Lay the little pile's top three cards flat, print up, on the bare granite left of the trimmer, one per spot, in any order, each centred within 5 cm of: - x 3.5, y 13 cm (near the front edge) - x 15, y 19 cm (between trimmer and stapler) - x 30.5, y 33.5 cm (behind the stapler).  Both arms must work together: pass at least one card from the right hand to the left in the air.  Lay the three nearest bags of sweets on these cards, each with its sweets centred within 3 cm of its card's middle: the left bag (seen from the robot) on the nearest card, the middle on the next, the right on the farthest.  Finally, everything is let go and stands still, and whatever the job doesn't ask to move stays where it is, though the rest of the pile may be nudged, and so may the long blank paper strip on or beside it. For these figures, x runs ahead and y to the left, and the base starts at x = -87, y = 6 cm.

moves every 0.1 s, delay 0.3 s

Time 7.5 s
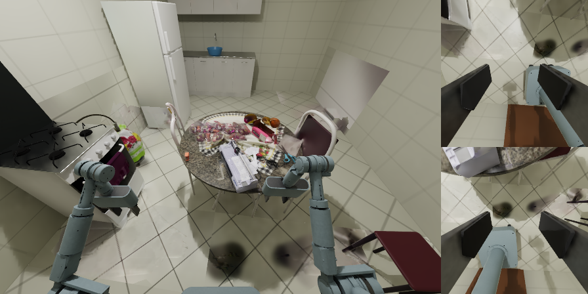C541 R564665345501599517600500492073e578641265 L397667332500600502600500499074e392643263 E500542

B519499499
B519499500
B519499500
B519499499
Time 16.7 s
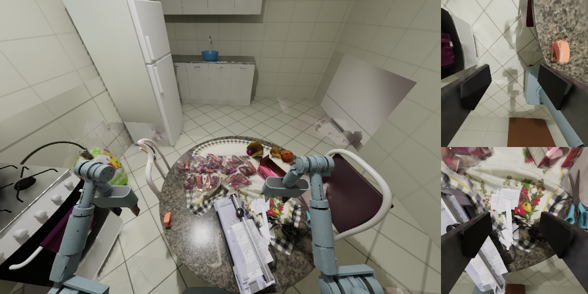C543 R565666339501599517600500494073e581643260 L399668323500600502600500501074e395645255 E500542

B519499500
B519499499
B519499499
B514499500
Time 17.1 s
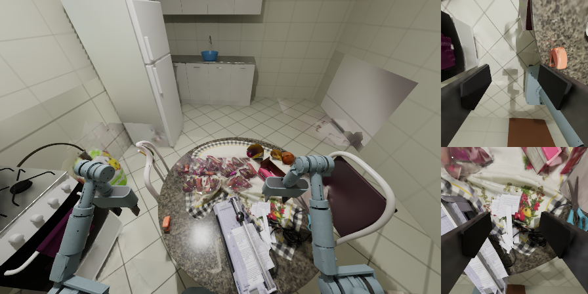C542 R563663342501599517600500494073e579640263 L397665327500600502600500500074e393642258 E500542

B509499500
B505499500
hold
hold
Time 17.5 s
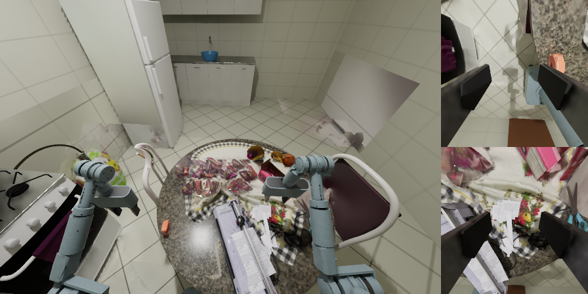C542 R563665343501599517600500493073e577642263 L396667329500600502600500499074e391644260 E500542

hold
hold
E500592
E500592
E500546
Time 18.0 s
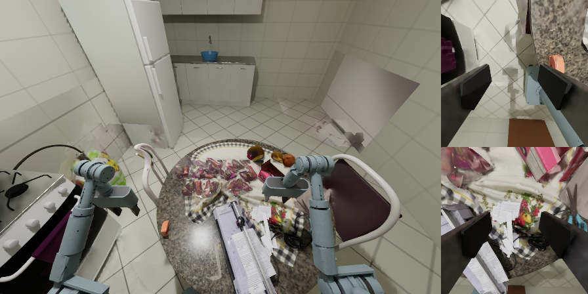C542 R563665342501599517600500493073e577642262 L396667329500600502600500499074e391644260 E500546

E500509
hold
hold
R499508501501501500500e501502496
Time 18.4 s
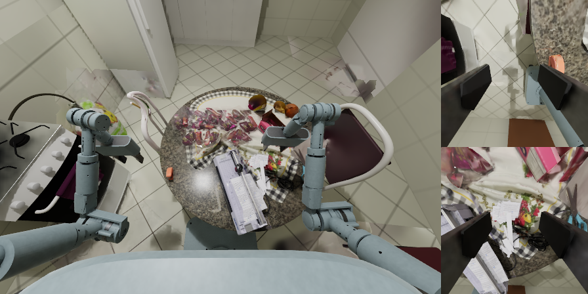C560 R560658338501599517600500493073e575635258 L393660324500600502600500500074e389637255 E500560

R496527505501504500500e504507487
R494547505501507501500e506510479
R493557502501509502500e508512474
R493556497500508502500e508510475
R495538495500505501500e505507483
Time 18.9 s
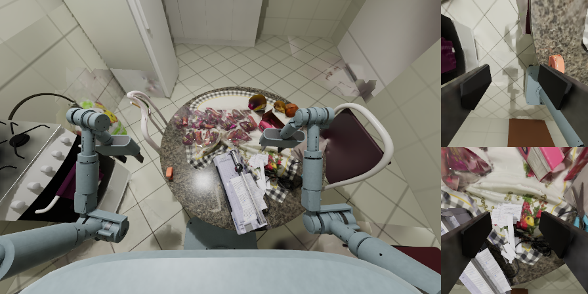C560 R558668340501598520599501487073e576637253 L393660324500600502600500500074e389637255 E500560

R499515496e503503492
R500503499
hold
hold
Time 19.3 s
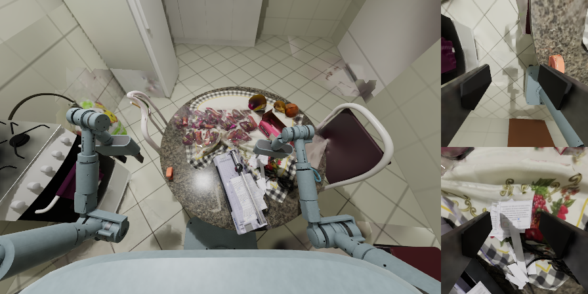C560 R556685338501598519598503479073e578640246 L393660324500600502600500500074e389637255 E500560

hold
R501506501
R501512503500500502500
R501514502
R501512501
R500510500
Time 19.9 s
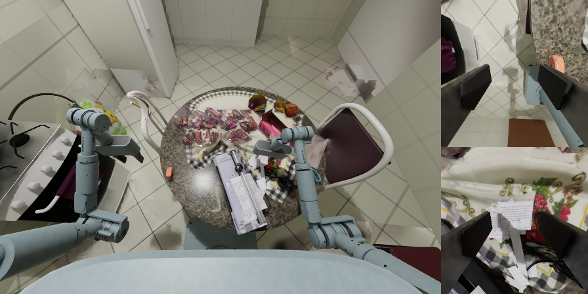C560 R556687340500598520598504479073e578640245 L393660324500600502600500500074e389637255 E500560

R500509500
R500507500
R500506500
R500505500
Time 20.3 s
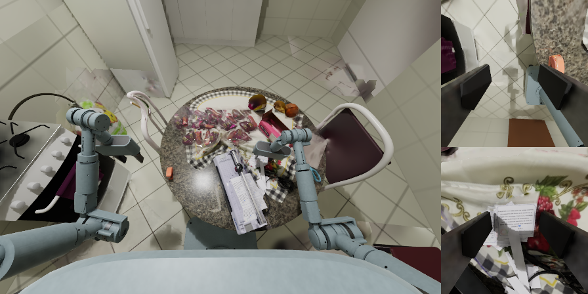C560 R557691341500598520598505479073e579640245 L393660324500600502600500500074e389637255 E500560

R500502500
R500500500
R500499499
R500498499500500500495
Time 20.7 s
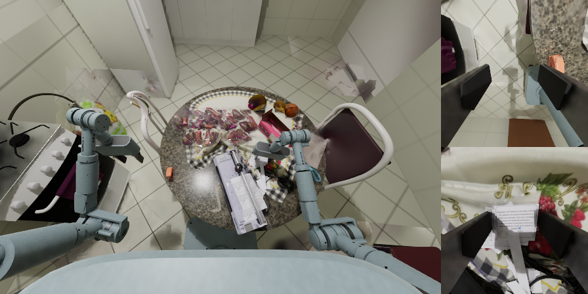C560 R557692341499598520597505478073e579640244 L394660324500600502600500500074e389637255 E500560

R500499499500500500495
R500500500500500500495
R500500500500500500495
R500500499500500500495
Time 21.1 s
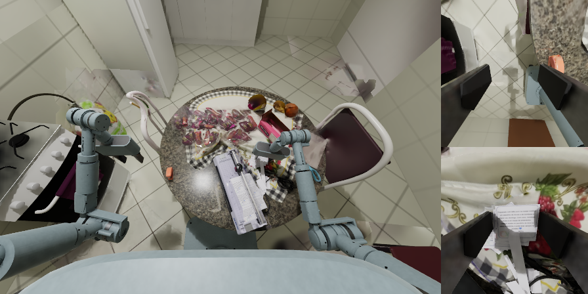C560 R557692341500598520598505478070e579640244 L393660324500600502600500500074e389637255 E500560

R500500500499500500495
R500500500500500500495
R500500500500500500495
R500501499500500500495
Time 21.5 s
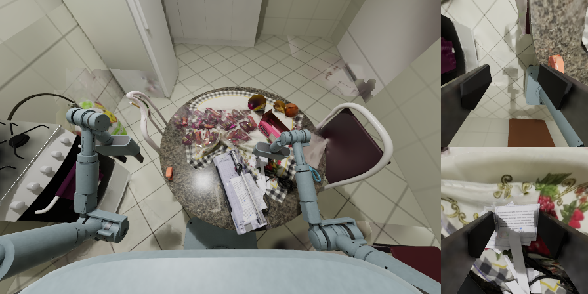C560 R557692341500598520598505479063e579640244 L393660324500600502600500500074e389637255 E500560

R500499501500500500495
R500500500500500500495
R500500500500500500508
R500498499
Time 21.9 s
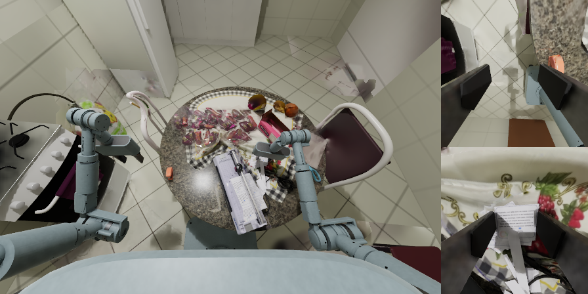C560 R557692341500598520598505479061e579640244 L393660324500600502600500500074e389637255 E500560

R499494501
R500493501507500499500
R500493502514501497500
R500495501515501496500
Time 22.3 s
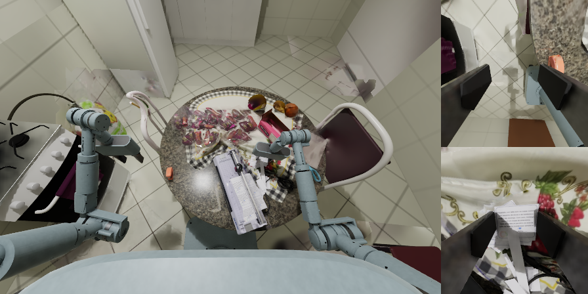C560 R557692340500598519598504479061e579641242 L393660324500600502600500500074e389637255 E500560

R499495503515500496500
R500494507510500498500
R500494511506500499500
R500491517504500499500
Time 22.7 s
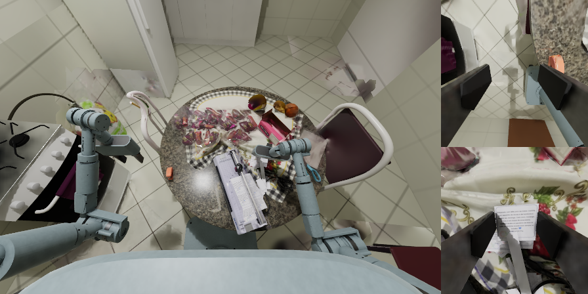C560 R556688343505591542598505479061e581643235 L393660324500600502600500500074e389637255 E500560

R500489519
R500486521498500500500
R500484522496500501500
R484476508495496501500
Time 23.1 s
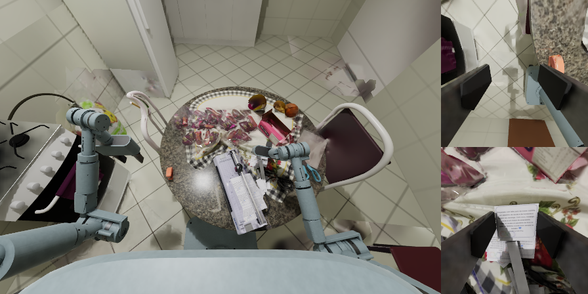C560 R556685349506588547598505479061e581643235 L393660324500600502600500500074e389637255 E500560

R468471491495492500500
R460470486495490500500
R459472484495490500500
R459472484495491500500
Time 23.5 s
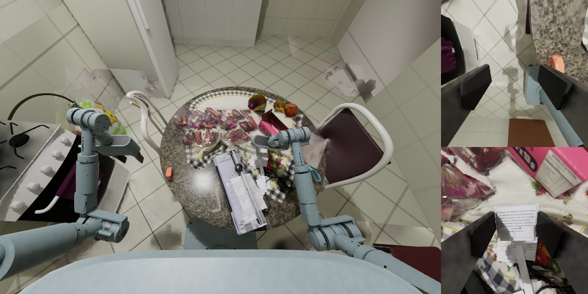C560 R550676351503592540599504484061e576639246 L393660324500600502600500500074e389637255 E500560

R459472484494491500500
R457472484494490500500e486487524
R458472484495490500500e488486525
R477483492498495500500
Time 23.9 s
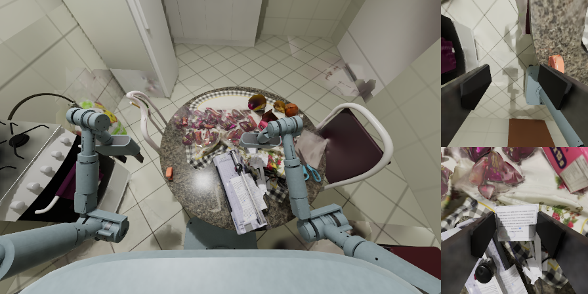C560 R533664344498595531600503498061e568635253 L393660324500600502600500500074e389637255 E500560

R495497500
R501503501
R500502501
R500500500
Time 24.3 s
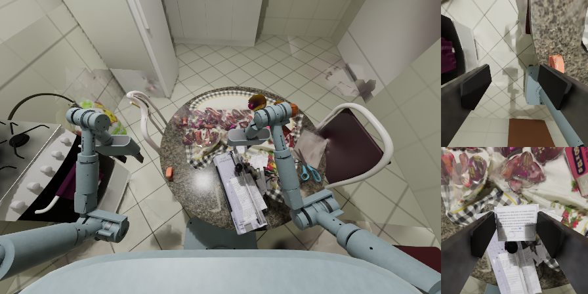C560 R521656340495596527600503507061e564631260 L393660324500600502600500500074e389637255 E500560

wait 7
R492502500500499500500e499500501
R470506497500496502500e497498503
R445511491500492503500e495496506
R427517482499490503500e492493509
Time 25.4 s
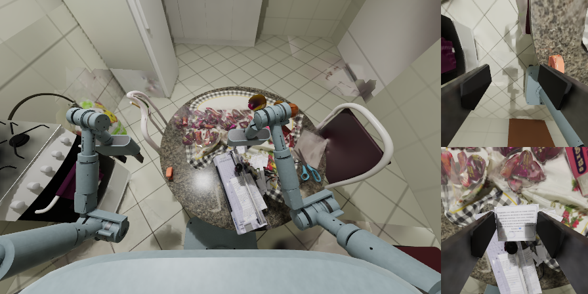C560 R521657340496596526600503507061e563631260 L393660324500600502600500500074e389637255 E500560

R418525472498489503500e490491512
R422533464496490502500e490490513
R432540459495492501500e490489514
R447544460495495499500e491489514
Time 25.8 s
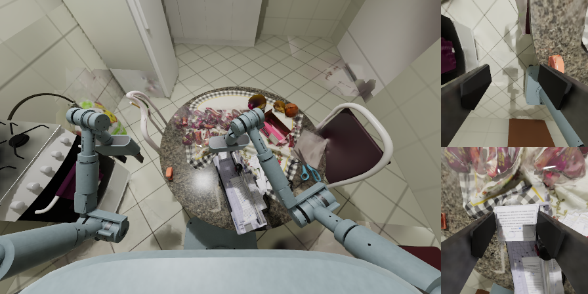C560 R491665332486596524598509520061e561629263 L394660324500600502600500500074e389637255 E500560

R465545466495498497500e492489514
R479539474495500497500e493490511
R489531483497502498500e495492509
R497519492e498496505
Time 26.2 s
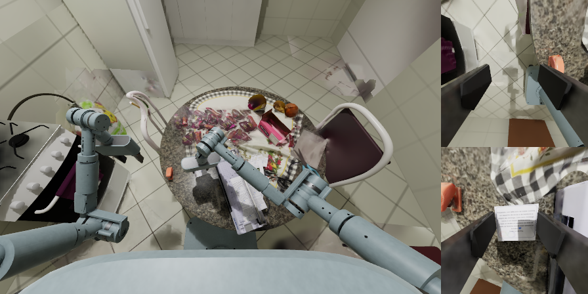C560 R467683316485598515596511526061e557624268 L393660324500600502600500500074e389637255 E500560

R500507498e498498502
hold
hold
hold
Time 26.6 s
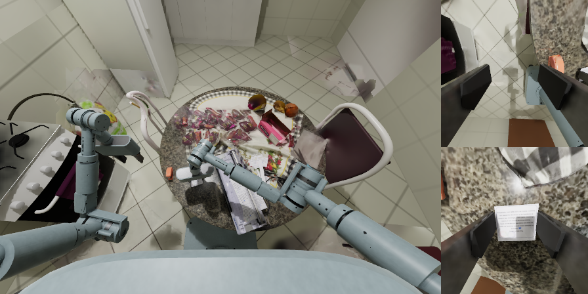C560 R464692311487598513596510524061e556622271 L394660324500600502600500500074e389637255 E500560

hold
R500501500
R500503499
R500504500e492505486
R500504500e490507482
R499504498
R500503498
